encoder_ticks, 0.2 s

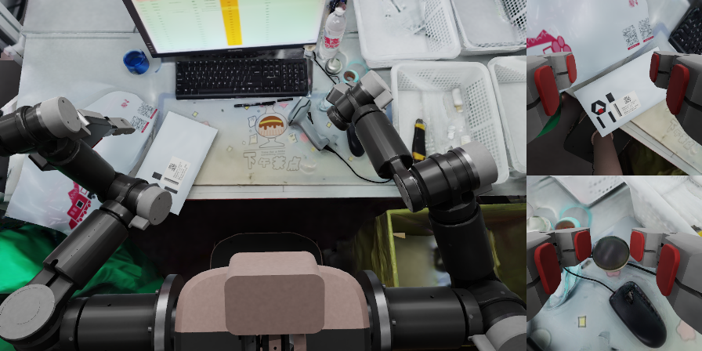R joints -141 -114 -91 60 -27 48 75, 603 -328 91, 50 -42 -76, -64 -76 0, 46. L joints -153 -117 88 -107 41 147 -24, 430 411 197, 32 0 -95, 60 -77 21, 104. Camera 84 12 1121, 26 -1 -97, -2 -100 0
442,750,1017,2734,1745,2595,2900,46,310,714,3048,828,2510,3723,1780,104

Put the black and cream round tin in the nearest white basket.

565,761,1081,2828,1731,2608,2895,45,310,714,3048,828,2510,3723,1780,105
